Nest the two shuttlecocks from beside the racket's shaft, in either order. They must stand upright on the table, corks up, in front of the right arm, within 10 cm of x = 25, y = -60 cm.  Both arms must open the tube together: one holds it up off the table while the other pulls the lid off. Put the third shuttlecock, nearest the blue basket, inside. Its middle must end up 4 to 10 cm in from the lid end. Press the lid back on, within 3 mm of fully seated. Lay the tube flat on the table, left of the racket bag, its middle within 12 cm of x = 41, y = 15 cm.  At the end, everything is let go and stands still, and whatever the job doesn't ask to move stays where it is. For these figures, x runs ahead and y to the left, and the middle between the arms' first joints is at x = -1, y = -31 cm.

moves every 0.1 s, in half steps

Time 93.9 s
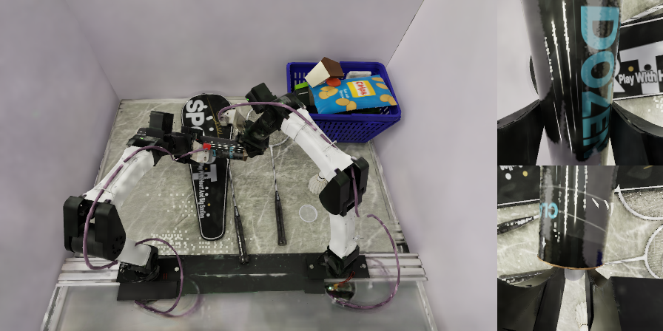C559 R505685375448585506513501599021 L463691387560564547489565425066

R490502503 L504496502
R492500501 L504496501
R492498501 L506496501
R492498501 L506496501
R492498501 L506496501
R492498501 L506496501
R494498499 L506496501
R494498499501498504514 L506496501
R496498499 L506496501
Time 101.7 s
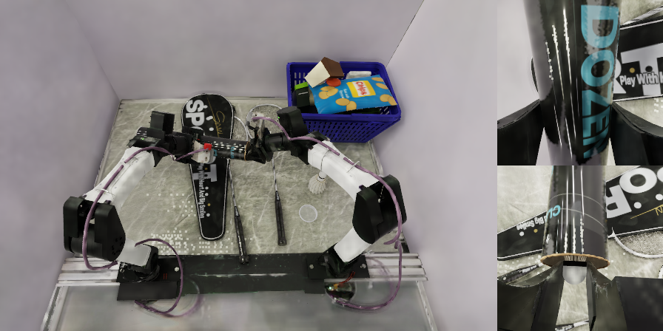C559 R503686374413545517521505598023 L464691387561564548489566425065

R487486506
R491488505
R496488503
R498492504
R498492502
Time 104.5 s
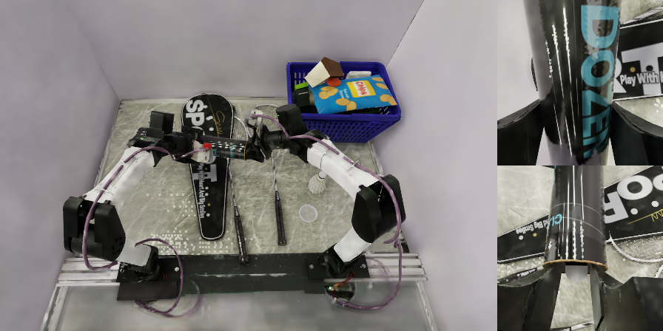C559 R502684375412544517521504598032 L463691387560564548490566425065

R566502476495516495540
R567520468488520486540
R579554454470532470540 L501496504
R600592440453544456514 L501496504
R622612429441556444509 L501496504
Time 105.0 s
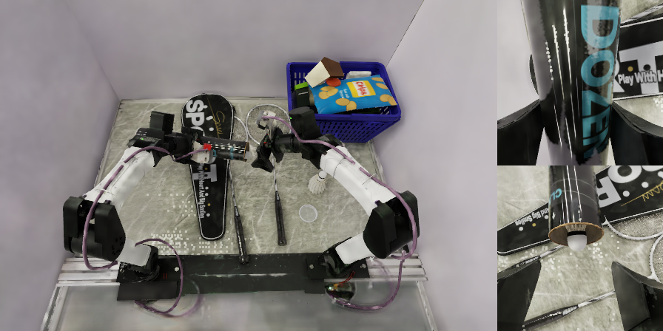C559 R513682371418550527533505594083 L463691386560564547489565425065

R635618423435562439500 L501496504
R642620417434566435500 L501496504
R648622412432568433500 L501496504
R653620409432570433500 L501496504
R655616405434570433500 L501496504
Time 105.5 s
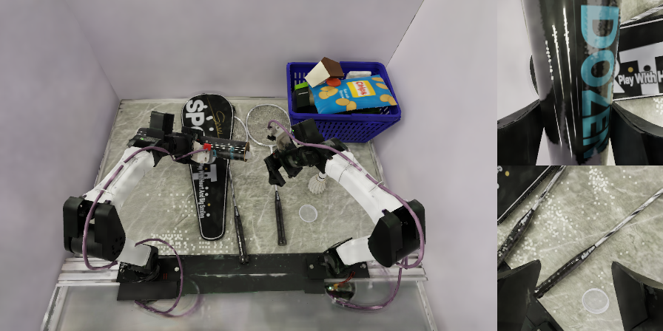C559 R531697361447580528565517574084 L463691386561564547489565425065

R656610401434570431500 L501498504
R654604399436568431500
R652600399436566431500
R650604396436566433500
R620606411447550445500
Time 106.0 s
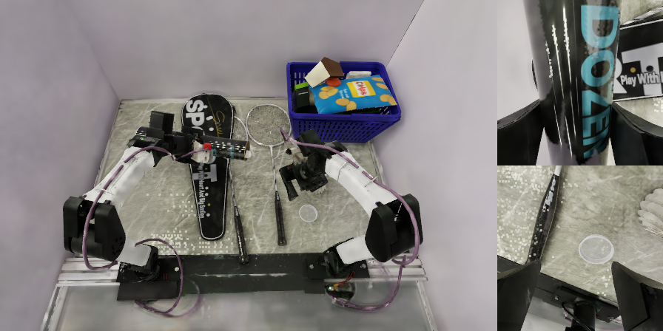C559 R553713350483598513591510541084 L463691387561563548489566426065

R590600425459536456500
R558570443474520470500
R542544459482512480500
R532524470488510484500
R530518470488508484500
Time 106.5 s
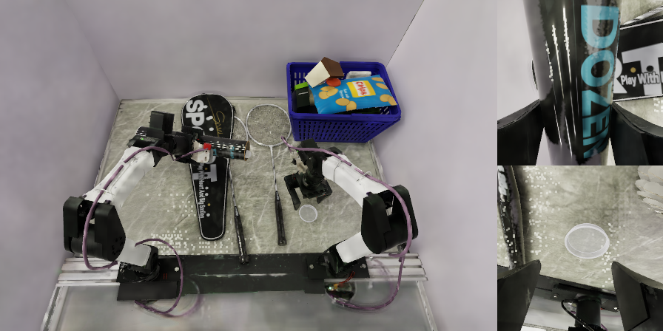C559 R558721346492600505595506532084 L463691387561563548489566426065

R533518466486508484500
R533518464486506484500
R531516466486506486500
R524510471489504489500
R514504482493502493500
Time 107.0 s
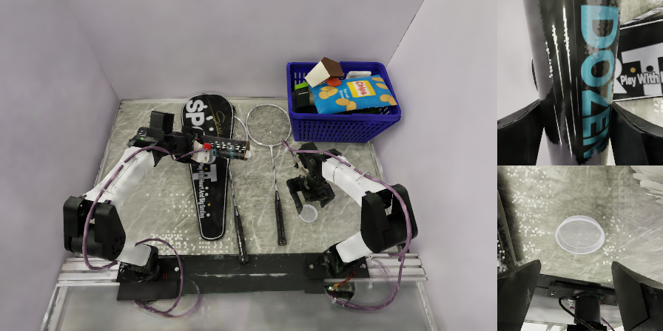C559 R561723343498600501596502529084 L463691387561564548489566426065

R505500489
R501500496
hold
hold
hold
R498516500
